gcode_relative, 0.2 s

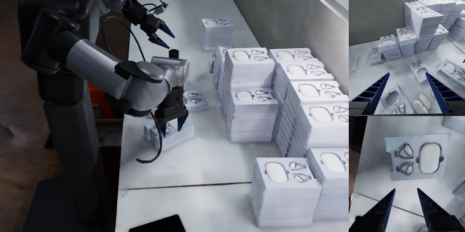R 319 -100 96, -4 8 -100, 89 46 0, 63. L 343 312 269, 79 -23 -57, -28 -96 -1, 103. Camera 266 -1056 935, 5 78 -62, 100 -7 0

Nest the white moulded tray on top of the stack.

T1 G91 G1 X-19.6 Y-52.4 Z11.3 A0.3 B-0.1 C0.0 S63.2
